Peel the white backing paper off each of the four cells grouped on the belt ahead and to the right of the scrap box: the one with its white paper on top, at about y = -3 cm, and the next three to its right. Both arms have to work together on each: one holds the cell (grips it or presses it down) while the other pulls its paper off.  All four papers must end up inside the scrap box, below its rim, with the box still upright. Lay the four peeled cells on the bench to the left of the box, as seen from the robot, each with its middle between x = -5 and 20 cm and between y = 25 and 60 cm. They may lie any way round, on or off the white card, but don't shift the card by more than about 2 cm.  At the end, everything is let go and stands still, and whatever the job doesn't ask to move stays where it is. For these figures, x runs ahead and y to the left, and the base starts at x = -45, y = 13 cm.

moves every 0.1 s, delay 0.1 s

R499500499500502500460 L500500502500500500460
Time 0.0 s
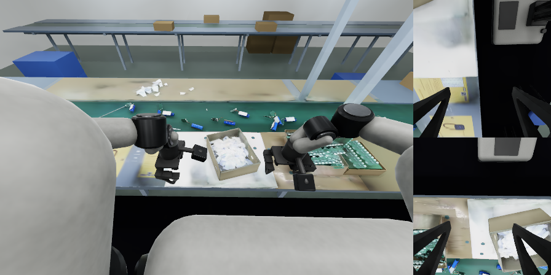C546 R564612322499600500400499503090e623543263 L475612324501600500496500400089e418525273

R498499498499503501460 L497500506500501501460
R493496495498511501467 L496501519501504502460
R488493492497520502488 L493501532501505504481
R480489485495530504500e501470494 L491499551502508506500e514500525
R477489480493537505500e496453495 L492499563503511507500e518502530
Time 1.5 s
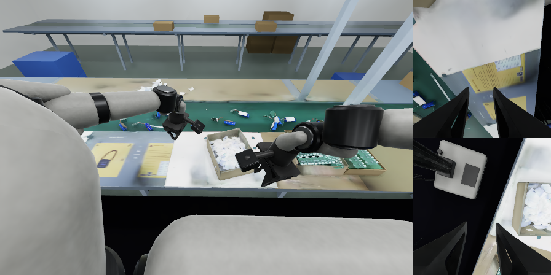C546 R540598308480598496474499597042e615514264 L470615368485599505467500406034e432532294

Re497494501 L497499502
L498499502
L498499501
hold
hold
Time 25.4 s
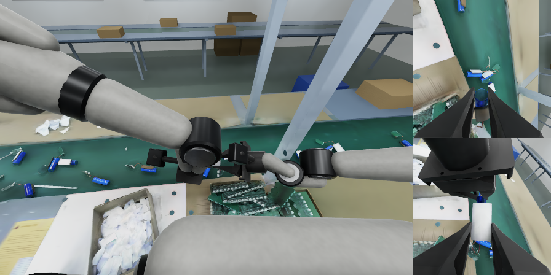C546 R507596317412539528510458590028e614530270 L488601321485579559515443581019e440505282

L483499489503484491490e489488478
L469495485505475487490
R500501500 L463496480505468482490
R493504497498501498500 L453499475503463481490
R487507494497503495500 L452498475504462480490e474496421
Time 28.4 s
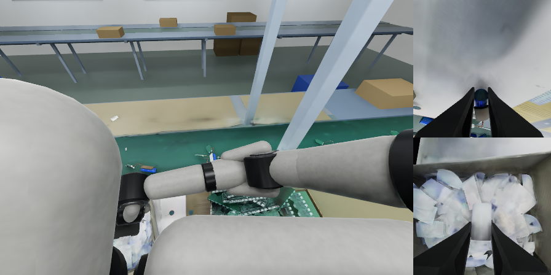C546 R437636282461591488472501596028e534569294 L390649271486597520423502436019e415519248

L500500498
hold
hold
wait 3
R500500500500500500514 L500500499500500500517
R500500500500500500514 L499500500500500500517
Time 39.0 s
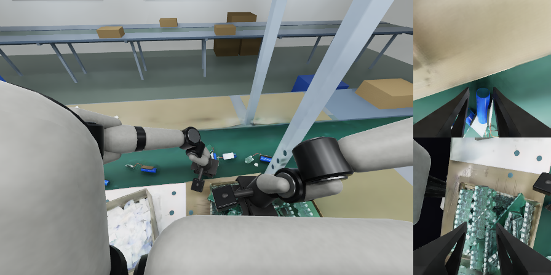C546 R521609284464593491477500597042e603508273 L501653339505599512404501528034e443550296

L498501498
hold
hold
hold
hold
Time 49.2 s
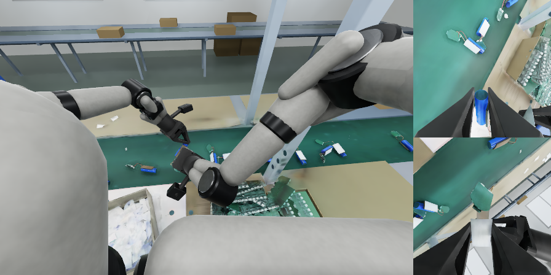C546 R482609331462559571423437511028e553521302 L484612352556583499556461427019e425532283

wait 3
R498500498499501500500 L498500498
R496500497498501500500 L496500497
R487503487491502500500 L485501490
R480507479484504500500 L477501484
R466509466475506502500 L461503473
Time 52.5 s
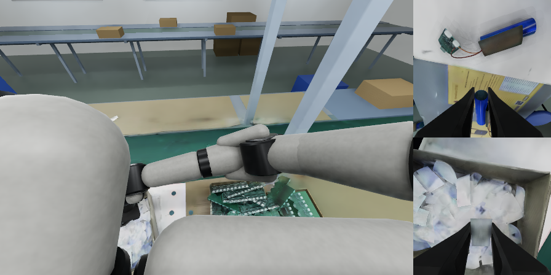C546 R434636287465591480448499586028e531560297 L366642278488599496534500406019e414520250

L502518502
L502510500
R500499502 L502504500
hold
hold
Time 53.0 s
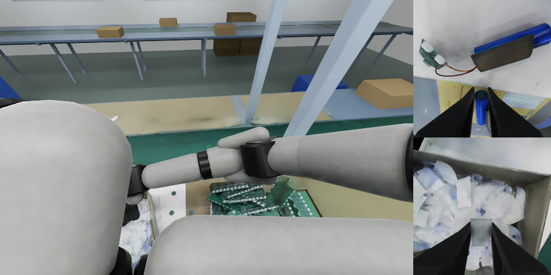C546 R433636287465591479448499586028e531562297 L367649278489599495534499406019e413526254

hold
hold
R500500500500500500515 L501501501500500500517
R500499500500500500515 L500500500500500500517
R500497500500500500509 L500497500500500500515
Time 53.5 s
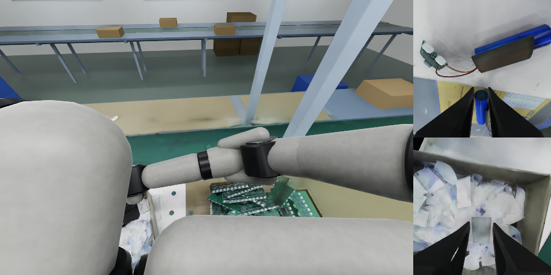C546 R433636287465591479448499586037e531562297 L367649278489599495534500406026e413526254

R500494500 L500494500
R500480501 L500480500
R501468501 L499467500
R505461501500502500500 L499454500
R511461499499504499500 L502449500
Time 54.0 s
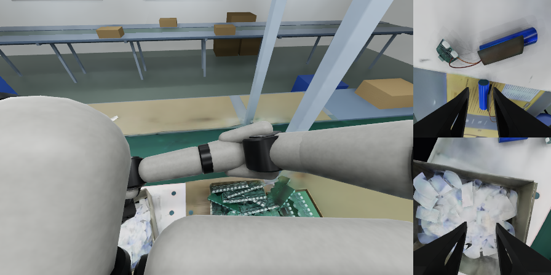C546 R433626286464591479449500586042e533560298 L368640279490599496534500406034e414520250

R528474500496510498500 L514456508502501500500
R540484499494516498500e535527502 L523465515503501500500
R558497495490521496500e548548492 L542481522503502498500
R566500492488524496500 L553491531504503498500
R570502492489521496500 L561497534505503498500
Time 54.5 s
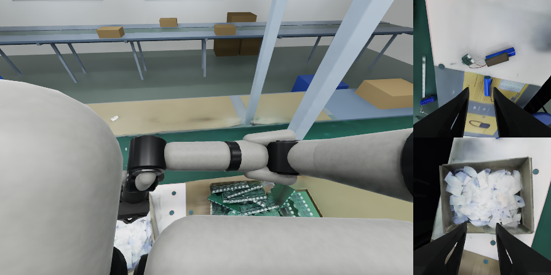C546 R452613285461590479473510596042e548567299 L381624287491600501532504405034e418507239

R570502492491517497500 L562498535505503498500
R570500498497511497500 L563498537505503497500
R570499500500506497500 L564498538505503497500
R570499503504499497500e577445501 L565499537505504498500
R569497507507494498500e581408501 L565500535505504498500
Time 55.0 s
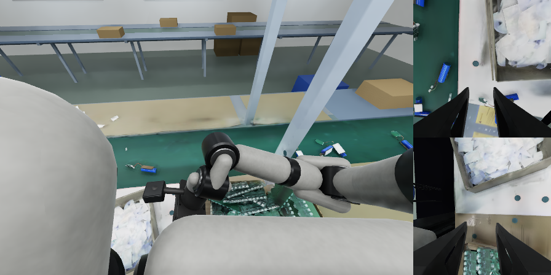C546 R486612280460589478493521598042e579574289 L412623305495599510528511404034e417508241

R570495513512489498500 L565500535504503498500
R569495514513486498500 L564499535504503498500
R557495512512487498500 L565498537504504498500
R546495512511490499500e523426454 L565498536503503498500
R526496508507494500500 L566499534503503498500
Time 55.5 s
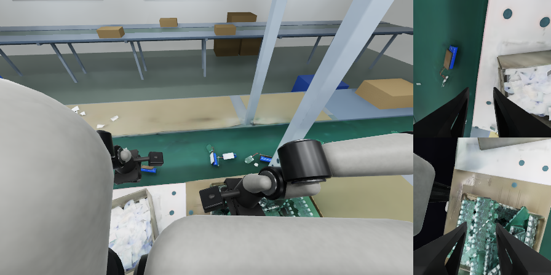C546 R516610283464592485471504596042e608531278 L444623322498599516525516404034e416517256

R516498507504498499500 L566500532502503498500
R506500504 L566502529501503499500
R503500499e493483500 L564501530
Re491482502 L563502528
R500499504 L563502528500502499500
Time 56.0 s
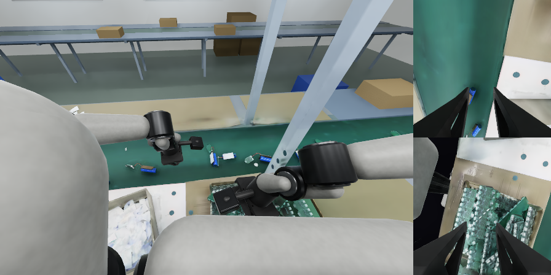C546 R522609283465593487468501595042e610518270 L475622338500598520522520405034e424532280

R498499503 L564502527
L562501526499502500500
Re491487503 L563501525
Re490484503 L562500526499502501500
R501499503 L563498527
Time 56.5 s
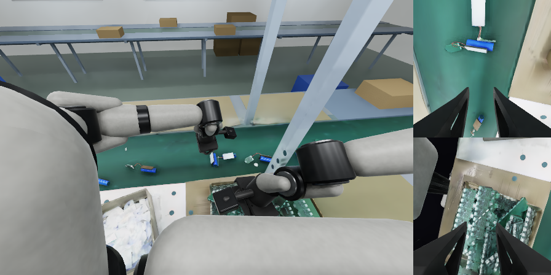C546 R521609284465593488468500595042e608515271 L505624352500598519521519404034e446544299

L562497527499501501500
L560496526
Re491487502 L558496524499502501500
Re489485502 L548504518e559494506
R500499502 L538509513
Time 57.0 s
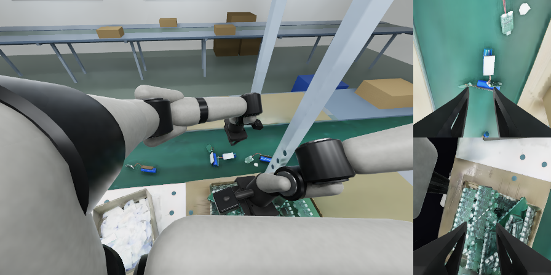C546 R521609284465593488467500595042e606511271 L532625365498599517521517404034e475546308

L522521506
L510530501499501501500
Re491489502 L503534497
Re490488502 L501529498
R501500502 L504518498
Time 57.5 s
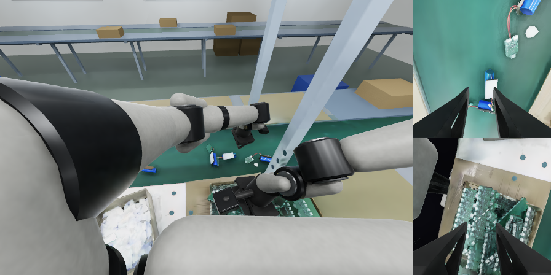C546 R521609284465593488467500595042e604509272 L539636368498599517520517403034e490550307

L503509499
L502502500
hold
hold
hold
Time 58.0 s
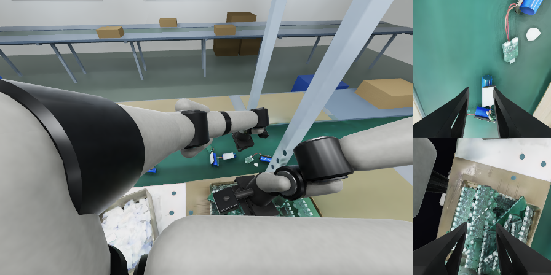C546 R522609284465593488467500594042e603507272 L540640368498599516519516403034e492552306

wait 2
L499501500
L499502500
L499509499501499501500
L499515498
L501522496
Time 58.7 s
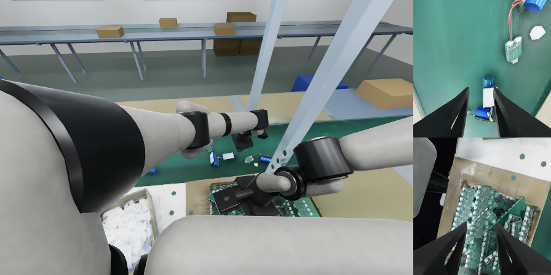C546 R522609284465593488467500594042e602507272 L539642368497598518520518404034e492553306

L502524498
L502522498
L503518497
L504510499
L503505499
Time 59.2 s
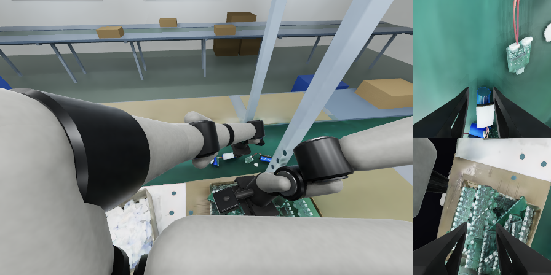C546 R522609284465593488467500594042e602507272 L539652367496598517520518404034e497557304

L503501500
L502500500
hold
hold
hold
L501500500500500500465
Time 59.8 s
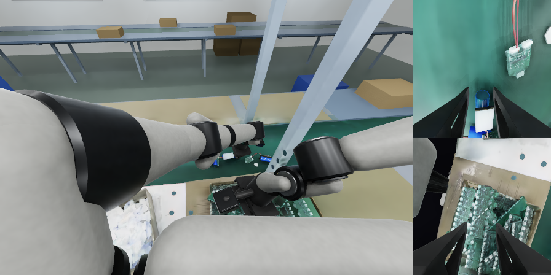C546 R522609284465593488467500594042e602507272 L539653367496598517520518404034e498558303

L501500500500500500465
L501500500500500500480
L499501500500500500482
L499501500500500500482
L500500500500500500482
L500498500
L500496500
L500483500
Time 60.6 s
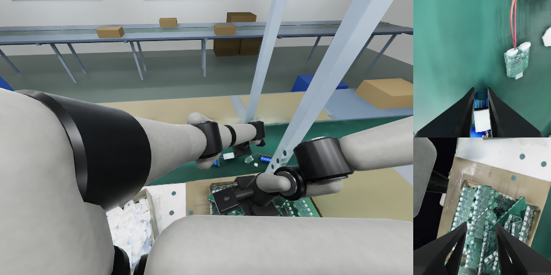C546 R522609284465593488467500594042e602507272 L540653367497598517520517404019e497557304

L497472501
Re494493501 L495454505
Re493492501 L492445504
R499498503501498499500 L484443501502499501490
R498499503 L475447498502499500490
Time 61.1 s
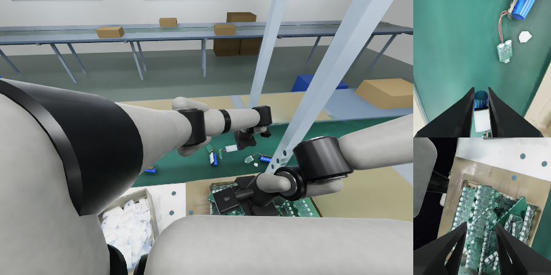C546 R522609284465593488467500594042e600505273 L541634366499599517520517403019e487550306

R494496510501493496500 L455464493503498499490
R490494517502487493500 L440476491504497498490
R482489528505479489500 L428492484501494497490
R479488534505473486500 L423500482500492496490
R472484543506469485500 L432505480493486494490
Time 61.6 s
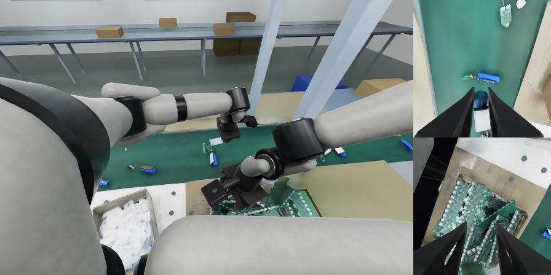C546 R517606292479597485447502585042e592502280 L519619360505598521524519405019e459545305

R471484544506468484500 L441506480488481492490
R468483547507467483500 L462501486483475491490
R468483549506466483500 L478501486478471490490
R466482553506467483500 L493501492477469489490e508523504
R466482555506468483500 L504502492477470488490e515515508
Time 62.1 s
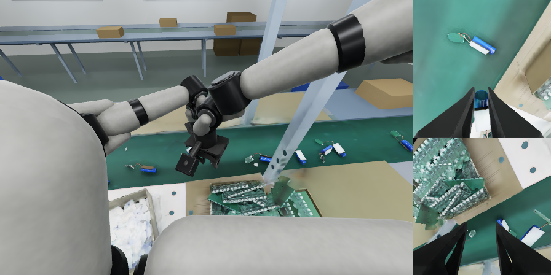C546 R503598319515599495412515545042e567500292 L498619355517599499562488423019e443550299

R469489547504471485500 L508500494477470488490
R474497539503475487500e459523514 L507497497477469489490
R486509523501483491500 L507499497478471490490e514467511
R492517510500489495500 L505496501482473493490e515459510
R501520501499494497500 L504486509490480495490
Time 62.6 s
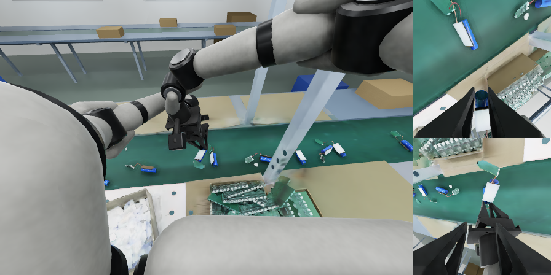C546 R492594342534593513406533509042e548507298 L501621350543587474585452479019e450549302

R505521498 L504487508493486496490
R504514497 L502495502496493498490
R502508497e494498497 Le509487502
R500503498e494496496 Le508488502
L500495504
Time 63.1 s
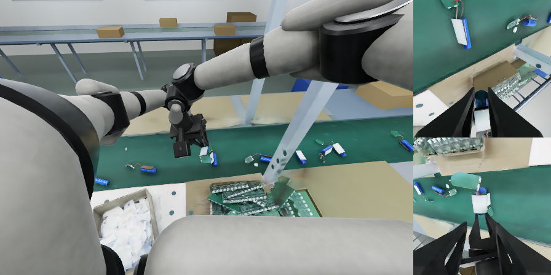C546 R494602341535593513406535505042e547511299 L502619351552581474584446500019e454541304

R498498500 L503495504
R498498499 L502497502
R499499499
hold
hold
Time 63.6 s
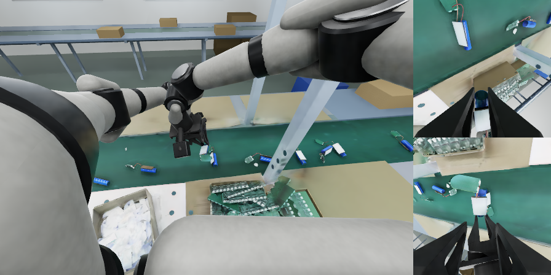C546 R494601342535593513406535505042e546510299 L502618352551582475585447499019e455540305

hold
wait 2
R501501500
R502502500
R505507499
R508511498499499500500
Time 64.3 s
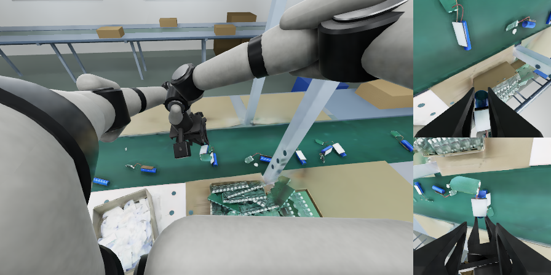C546 R494602341535593513406535505042e546510299 L502618352552582475585447499019e455540305

R510517496
R510521495
R509520494
R506516496
R504510498
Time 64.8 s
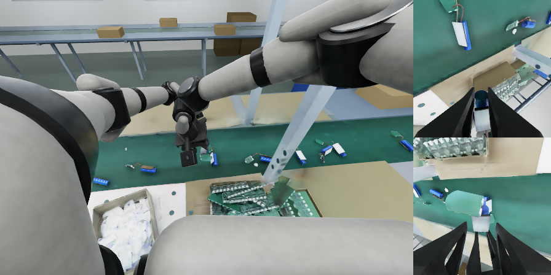C546 R498610339535593513406535503042e548512300 L502618352552582475585447499019e455540305

R503507498
R501504499
R501503500
R501502500
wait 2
R501502500
hold
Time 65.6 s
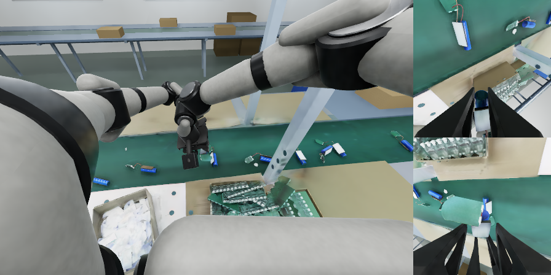C546 R499612339535593513406535503042e548513300 L502618352552582475585447499019e455540305

hold
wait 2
R500500500500500499495
R500500500500500499495
R500500500500500500495
R500500500500500500495
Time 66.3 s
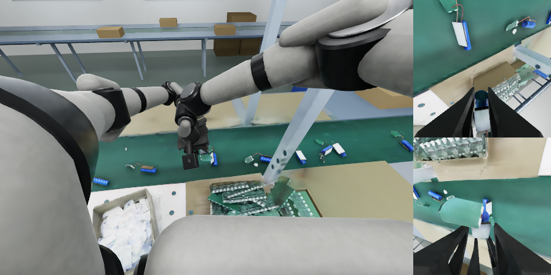C546 R499612339535593513406535503036e548513300 L502618352552582475585447499019e455540305

R500500501500500500495
R500500500500500500495
R500500500500500500495
R500500500500500500495
R500500500500500500495
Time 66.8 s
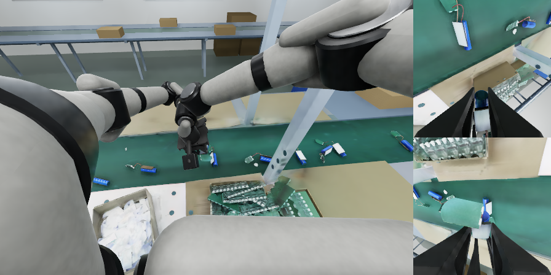C546 R499612339535593513406535503028e548513300 L502618352552582475585447499019e455540305

R500500500500500500495
R500500500500500500495
R499499500500500500508
R499498500
R497493501
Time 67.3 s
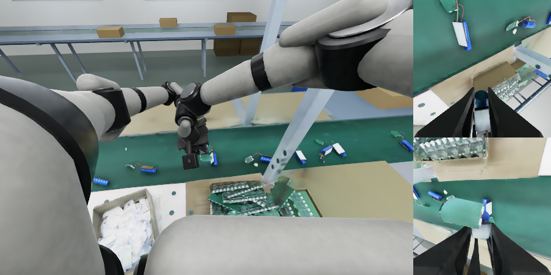C546 R499612339535593513406535503028e548513300 L502618352551582475585447499019e455540305

R496488501
R493482503
R489476504
R490478504
R495484502
